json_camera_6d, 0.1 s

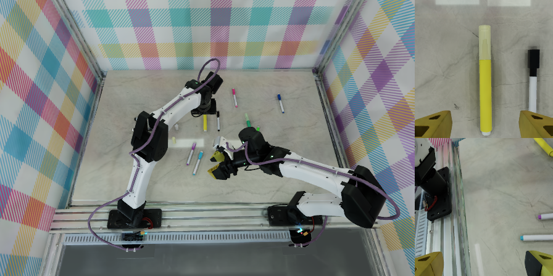R 17 98 878, -88 25 40, 16 -64 75, 56. L -14 -122 1077, 1 13 99, 100 -2 -1, 46. Camera 982, 0 -48 -88
{"right": {"position": [0.017, 0.098, 0.878], "rotation": [-0.445, -0.727, -0.522, 0.156, -0.637, 0.755], "gripper": 0.056}, "left": {"position": [-0.014, -0.122, 1.077], "rotation": [-0.017, -0.992, 0.125, 1.000, -0.018, -0.010], "gripper": 0.046}}

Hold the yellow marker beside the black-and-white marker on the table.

{"right": {"position": [0.020, 0.097, 0.877], "rotation": [-0.433, -0.728, -0.532, 0.161, -0.643, 0.749], "gripper": 0.056}, "left": {"position": [-0.015, -0.118, 1.076], "rotation": [-0.014, -0.991, 0.130, 1.000, -0.015, -0.001], "gripper": 0.047}}
